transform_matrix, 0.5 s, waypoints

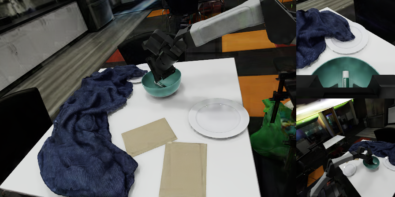R 647 -123 49, 58 -53 -62, -70 -72 -4, 34. Camera 434 538 470, 33 -74 -59, -94 -24 -22
matrix: 0.429 -0.695 0.577 0.647 -0.453 -0.718 -0.528 -0.123 0.782 -0.035 -0.623 0.049; gripper: 0.034

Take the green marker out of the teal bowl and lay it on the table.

matrix: 0.471 -0.685 0.556 0.643 -0.462 -0.728 -0.506 -0.122 0.752 -0.018 -0.659 0.019; gripper: 0.033
